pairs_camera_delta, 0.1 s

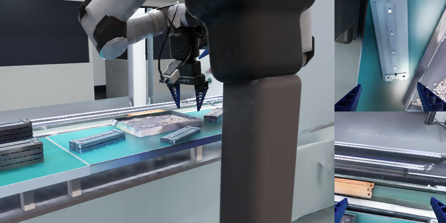R 101 -219 1371, -59 45 67, 69 -15 71, 103. L 66 -14 1067, 4 96 27, -80 -13 59, 73. Camera 298, 0 -98 -21

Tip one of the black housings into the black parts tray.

L: position x=-13 y=+6 z=-12 rotation rx=-2.9 ry=-3.8 rz=+0.8 grip=-1
